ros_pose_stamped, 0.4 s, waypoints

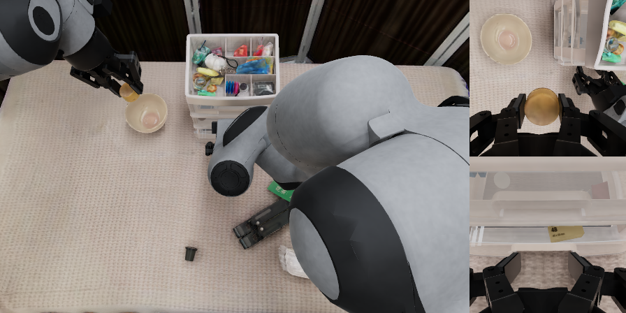R 497 -50 27, 56 -3 -83, -6 -100 0, 55. L 523 160 279, -1 -26 -97, -6 -96 26, 35. Camera 140 -47 839, 37 -1 -93, -5 -100 -1
right_pose: {position: {x: 0.4973, y: -0.0502, z: 0.0271}, orientation: {x: 0.955, y: -0.027, z: 0.295, w: 0.008}}
right_gripper: {position: 0.0545}
left_pose: {position: {x: 0.5227, y: 0.1605, z: 0.2792}, orientation: {x: 0.991, y: -0.030, z: -0.003, w: 0.131}}
left_gripper: {position: 0.0351}

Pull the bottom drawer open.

right_pose: {position: {x: 0.4380, y: -0.0497, z: 0.0270}, orientation: {x: 0.954, y: -0.027, z: 0.299, w: 0.009}}
right_gripper: {position: 0.0547}
left_pose: {position: {x: 0.5226, y: 0.1606, z: 0.2793}, orientation: {x: 0.992, y: -0.031, z: -0.007, w: 0.125}}
left_gripper: {position: 0.0000}
